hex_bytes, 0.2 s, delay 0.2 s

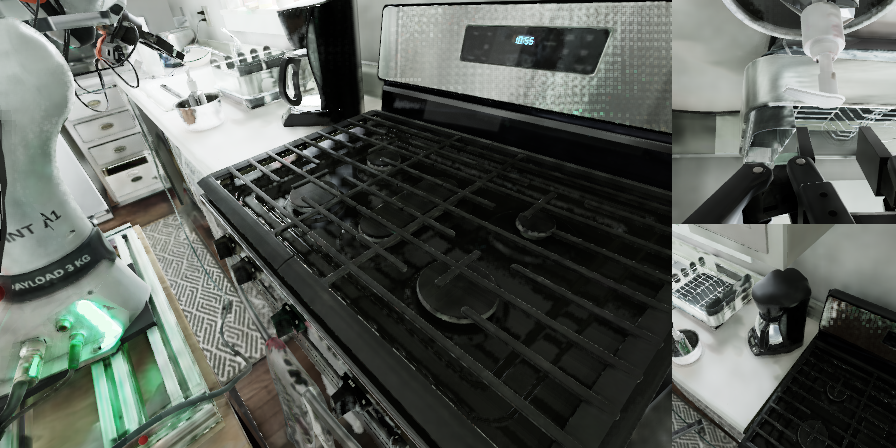R -495 145 1086, 52 65 55, -71 -2 71, 32. Camera 361, -7 61 79, 99 12 0

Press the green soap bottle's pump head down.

8378018258027FC80EFEE
